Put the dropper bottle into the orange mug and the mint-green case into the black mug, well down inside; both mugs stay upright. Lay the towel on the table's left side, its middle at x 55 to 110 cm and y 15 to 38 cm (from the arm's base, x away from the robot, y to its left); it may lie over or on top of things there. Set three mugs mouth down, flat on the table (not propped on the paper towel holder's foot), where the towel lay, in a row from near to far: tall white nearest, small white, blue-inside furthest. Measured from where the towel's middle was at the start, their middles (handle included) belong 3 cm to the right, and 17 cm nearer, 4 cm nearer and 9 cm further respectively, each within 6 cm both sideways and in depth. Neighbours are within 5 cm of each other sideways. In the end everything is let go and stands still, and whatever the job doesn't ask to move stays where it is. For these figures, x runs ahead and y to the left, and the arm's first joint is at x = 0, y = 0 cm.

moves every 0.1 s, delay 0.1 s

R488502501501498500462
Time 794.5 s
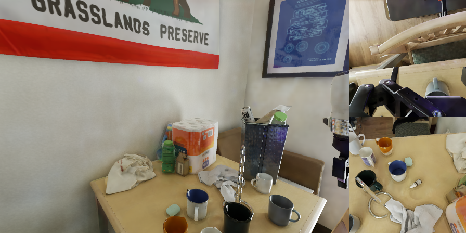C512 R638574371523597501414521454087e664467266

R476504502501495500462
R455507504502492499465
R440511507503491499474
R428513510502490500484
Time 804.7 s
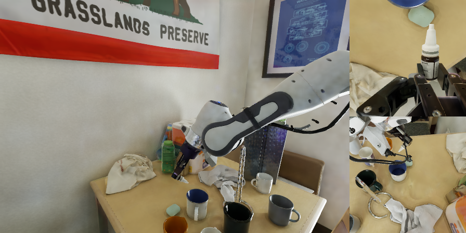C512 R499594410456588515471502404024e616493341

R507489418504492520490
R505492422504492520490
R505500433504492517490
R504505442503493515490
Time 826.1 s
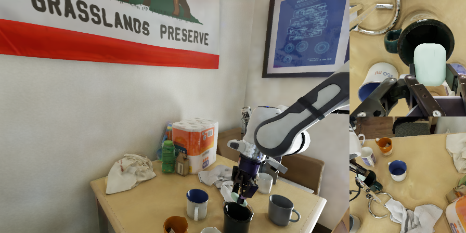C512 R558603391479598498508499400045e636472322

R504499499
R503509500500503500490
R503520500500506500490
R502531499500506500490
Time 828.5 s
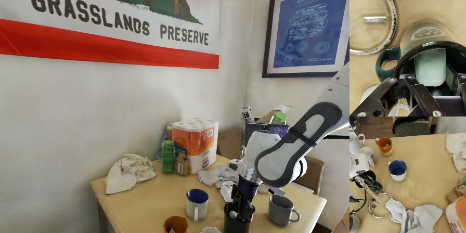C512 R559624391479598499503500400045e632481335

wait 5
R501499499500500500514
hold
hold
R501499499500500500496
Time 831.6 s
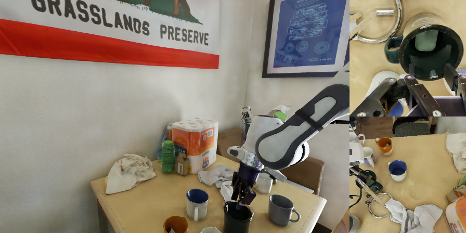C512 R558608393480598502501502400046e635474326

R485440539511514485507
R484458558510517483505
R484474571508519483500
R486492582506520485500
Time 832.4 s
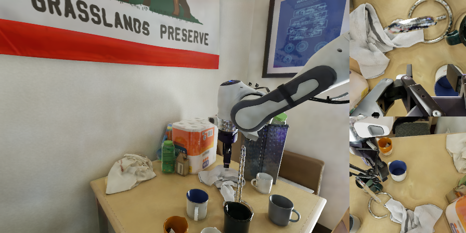C512 R556583423513597520472523407053e627479330

R499539589503522489500
R504546584504521489500
R508551580505521489500
R512556569505517491500
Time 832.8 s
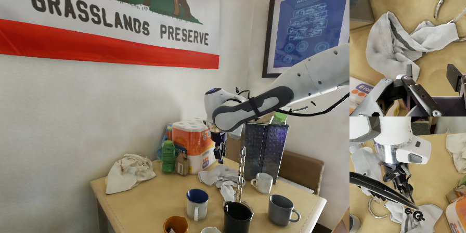C512 R559591446526595518455529415053e617497345

R513558558505514492500
R512555543504510494500
R511550532503507495500
R506535520503504495500
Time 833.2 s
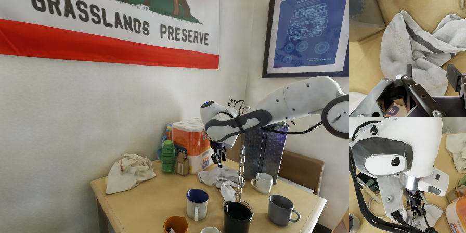C512 R565606461533593517446533423053e611517354

R502521512502502496500
R499510507502501496500
R498505504502500496500
R499505503502500496500
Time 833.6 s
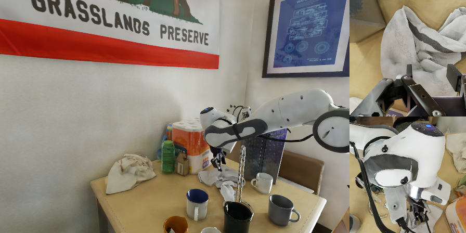C512 R566611464534593517444534425053e610525356

R500507502501500496500
R500508502501500497500
R500506503
R500503503
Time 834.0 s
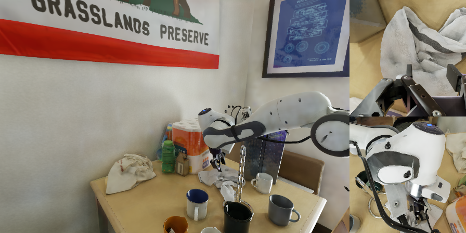C512 R565612464536591518445536425053e609527356

R501499503
R501497501
R501497500
R500498499
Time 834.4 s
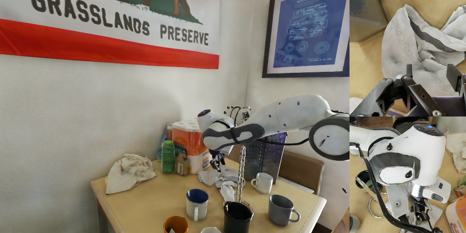C512 R565613465537591518445537425053e608529356

R501499498
R501500498
R501500498
R501500498
R501500498
R501500498
R500498498
R499496497
R505510500
R510524503
R513533505
R514537509
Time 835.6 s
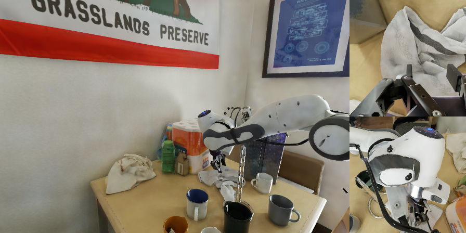C512 R567615465538591517445537425053e609529357

R511535511
R508531511
R504525510
R502520510
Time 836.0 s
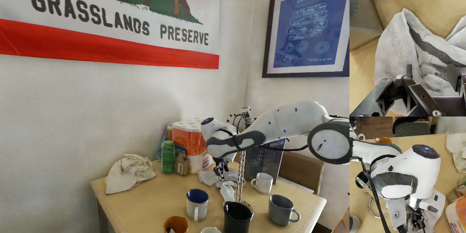C512 R572624466538591516445536425053e610532358

R500513509
R499512508
R499512508
R499512508
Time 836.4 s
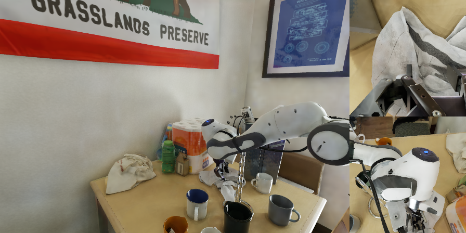C512 R572626466538591516445536425053e610533358

R499512508502499501460
R499512508502499501460
R499511507502499501460
R500509506501500501460
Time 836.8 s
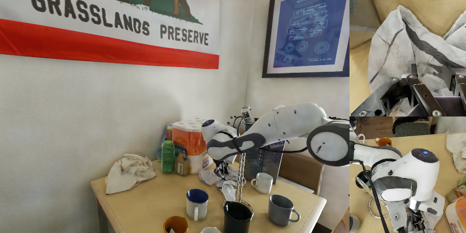C512 R572627467537591517445537425036e610534358

R500507504501500501468
R500506502500500500477
R500507500500500500485
R500506500500500500486
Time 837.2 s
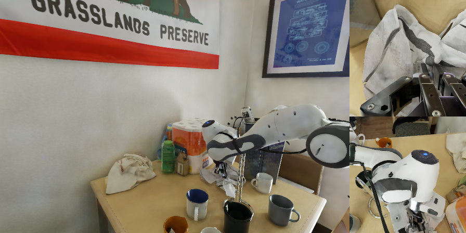C512 R572627468537591518445537425014e611535359

R500506500500500500486
R500506500
R500506500
R500506500
R500506499
R500506499
R500506499
R500506499
R500506499
R500506499
R500506499
R500506499
R500506499
R500506499
R500506499
R500506499
R500506499
R500506499
R500493499
R500479499
R500458499
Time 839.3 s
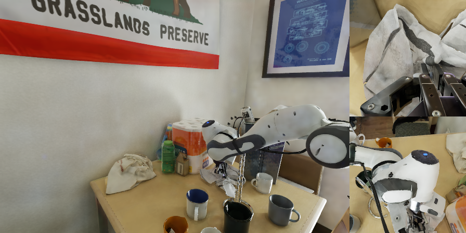C512 R572627468537591518445537425013e611535359

R500437498
R501419496499500500489
R502408492498500499489
R499405488497499500489
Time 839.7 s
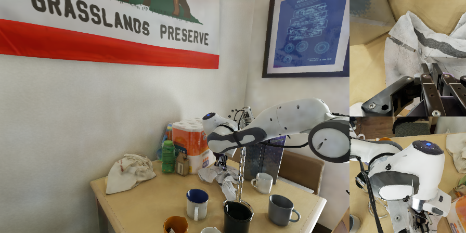C512 R572614471536591521445539427011e611530358

R496408484496499501490
R475422477498497508490
R455436471500495514490
R440452464500493518490
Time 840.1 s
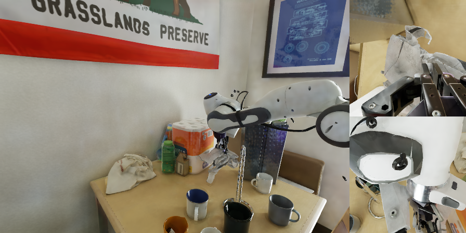C512 R569591472533591524444539427011e612520355

R432462459500492519490
R430470456500493518490
R430475455500494518490
R430479454499495517490
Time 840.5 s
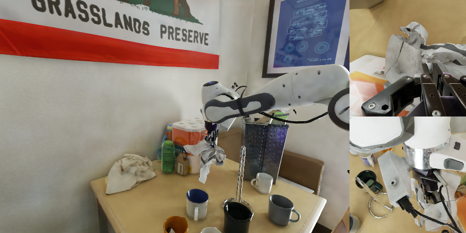C512 R549581466514595529445532423011e612511351

R431480454498496516490
R431482455498496515490
R431483455498496515490
R431486455498496514490
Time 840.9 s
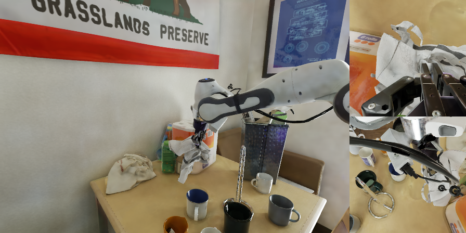C512 R527579457498595530445524420010e609508348

R431489454497496513490
R430493454497497512490
R429496455497497512490
R428501456497497512490
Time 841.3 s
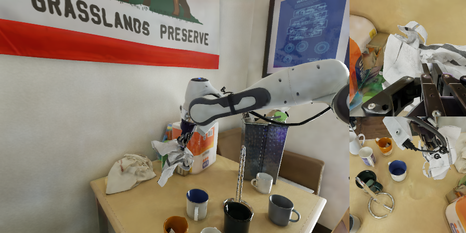C512 R507578446485594530446517418010e605508345

R427504457496497512490
R429509458496498511490
R430513459496498510490
R437524461496499509490
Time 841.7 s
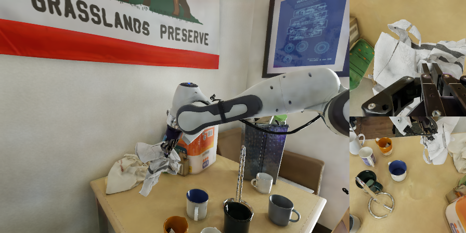C512 R488583433476593527448512415010e598514343

R444534464496499508490
R461547476497500507490
R476557487498500505490
R487558496498501504490
